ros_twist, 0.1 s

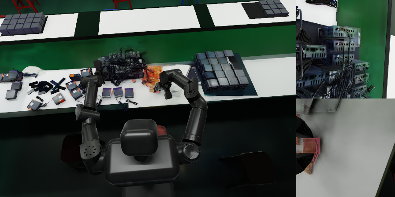R 594 -145 15, 26 24 -93, -28 95 16, 28. L 776 288 75, 74 -2 -67, 2 -100 5, 28. Camera -140 -38 1232, 48 -2 -88, -8 -100 -2

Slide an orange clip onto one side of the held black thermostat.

right_twist: {linear: {x: 0.000, y: 0.000, z: 0.000}, angular: {x: 0.00, y: 0.00, z: 0.00}}
right_gripper: {position: 0.000}
left_twist: {linear: {x: -0.015, y: 0.003, z: 0.051}, angular: {x: 0.00, y: 0.00, z: 0.00}}
left_gripper: {position: 0.000}
